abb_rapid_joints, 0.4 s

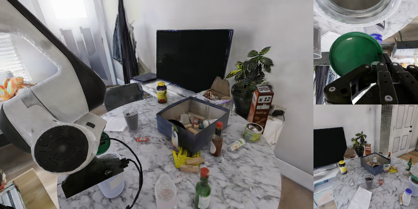R joints 103 22 -123 -171 82 109 -159, 298 47 203, 28 72 -63, -93 37 1, 4. Camera 170 -426 572, 65 60 -48, 64 -76 -8
MoveAbsJ [102.5,21.6,-123.3,-171.0,82.0,108.5,-159.2], vmax, fine, tool0;
g_MoveTo 3.8;

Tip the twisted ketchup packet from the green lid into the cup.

MoveAbsJ [102.6,22.4,-123.2,-171.1,82.4,108.5,-158.8], vmax, fine, tool0;
g_MoveTo 0.4;
